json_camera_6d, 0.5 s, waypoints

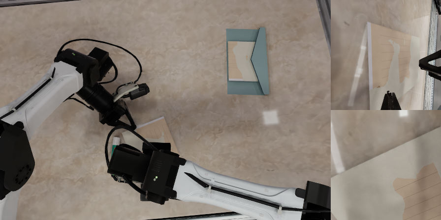R -31 158 691, -10 18 98, 3 -98 18, 91. L -95 44 729, 64 63 44, 23 40 -89, 0. Camera 752, -2 -25 -97
{"right": {"position": [-0.031, 0.158, 0.691], "rotation": [-0.994, -0.046, -0.097, 0.027, -0.982, 0.184], "gripper": 0.091}, "left": {"position": [-0.095, 0.044, 0.729], "rotation": [0.735, -0.669, -0.111, 0.226, 0.396, -0.890], "gripper": 0.000}}

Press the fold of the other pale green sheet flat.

{"right": {"position": [-0.008, 0.175, 0.692], "rotation": [-0.932, 0.359, -0.056, -0.363, -0.909, 0.203], "gripper": 0.090}, "left": {"position": [-0.097, 0.056, 0.745], "rotation": [0.751, -0.656, -0.075, 0.233, 0.370, -0.899], "gripper": 0.000}}
